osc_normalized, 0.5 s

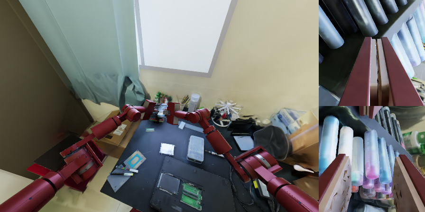R 685 -37 161, 70 48 -53, 63 -7 77, 21. L 720 34 137, 59 -54 -59, 43 -41 81, 0. Base. Camera 128 0 707, 75 1 -66, 1 -100 0

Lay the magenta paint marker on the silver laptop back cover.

[0.132, 0.140, -0.129, -0.008, 0.005, 0.001, 0.44, 0.000, 0.000, 0.000, 0.000, 0.000, 0.000, 1.00, 0.000, 0.000, 0.000]
